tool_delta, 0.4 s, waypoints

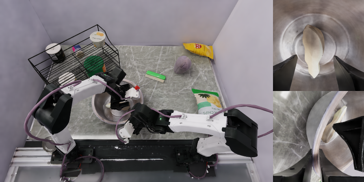R -8 760 292, -61 76 23, -54 -61 58, 15. L -70 794 391, 43 90 -2, -1 -1 -100, 74. Camera 861, 2 86 51, 100 -2 0

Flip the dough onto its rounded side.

R500500500500500500492 L485494535500500500493
